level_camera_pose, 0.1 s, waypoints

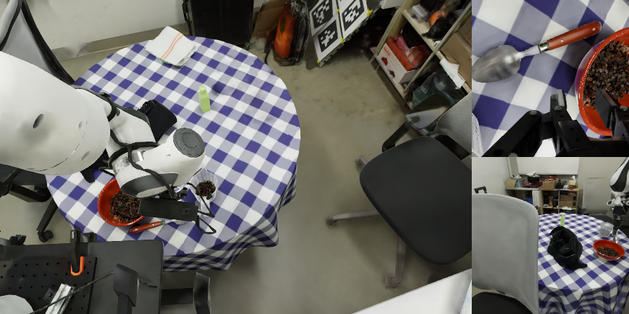R -228 826 289, -40 92 -3, -92 -40 2, 36. Camera 921, 0 89 46, 100 0 0
R443707322460592497408460502036

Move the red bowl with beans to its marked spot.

R442706324457590500410457501036
